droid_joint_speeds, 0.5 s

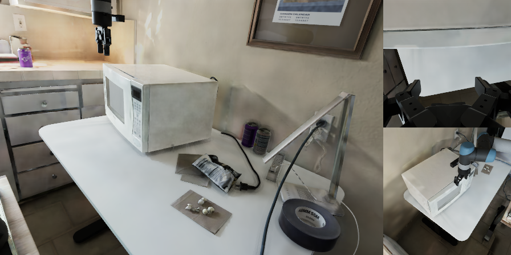R joints -153 -64 57 -83 -90 39, 538 425 390, -1 0 -100, -20 -98 0, 85. Camera 51 -521 490, 71 59 -38, 67 -73 11

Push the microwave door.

[0.00, 0.00, -0.01, 0.01, 0.00, 0.00, 0.00]
